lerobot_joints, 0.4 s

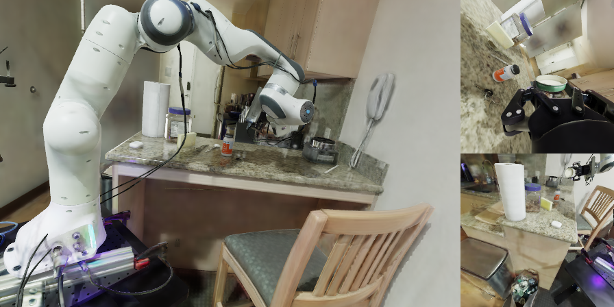R joints -17 22 -11 -99 83 92 -9, 684 -50 220, 42 89 -20, 44 0 90, 70. Camera -199 -658 336, 75 60 -28, 65 -75 15
{"j1.pos": -16.7, "j2.pos": 22.3, "j3.pos": -11.3, "j4.pos": -99.5, "j5.pos": 83.3, "j6.pos": 91.8, "j7.pos": -9.5, "grip.pos": 81}

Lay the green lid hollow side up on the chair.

{"j1.pos": -18.6, "j2.pos": 28.9, "j3.pos": -12.9, "j4.pos": -92.4, "j5.pos": 81.3, "j6.pos": 90.2, "j7.pos": 7.0, "grip.pos": 35}
